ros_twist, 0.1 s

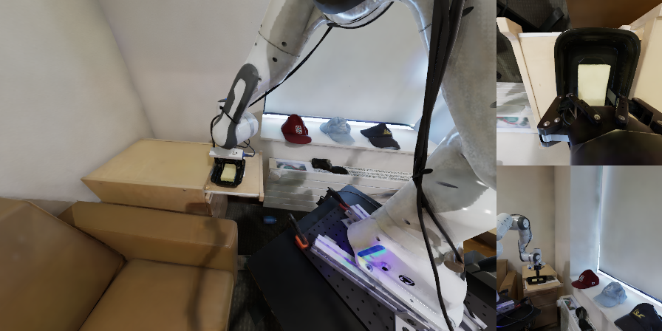R 577 160 -4, 0 0 -100, 63 78 0, 72. Camera 72 400 480, 63 -45 -63, -54 -84 5

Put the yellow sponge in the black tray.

twist: {linear: {x: -0.004, y: -0.001, z: 0.000}, angular: {x: 0.00, y: 0.00, z: 0.00}}
gripper: {position: 0.077}
